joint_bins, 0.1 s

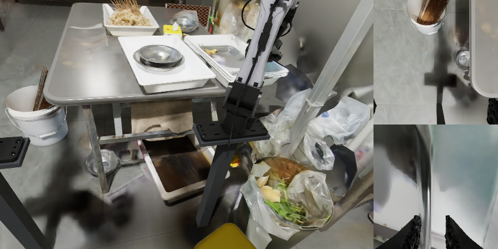R joints -41 98 62 -43 -17 42, 288 -493 67, 33 9 -94, -93 -14 -34, 24. L joints 13 78 98 -83 6 11, 279 357 313, 46 0 -89, 0 -100 0, 94. Camera -414 -17 427, 72 -27 -64, -25 -96 12

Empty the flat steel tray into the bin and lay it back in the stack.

129 132 126 134 127 130 68 128 128 128 128 128 128 255
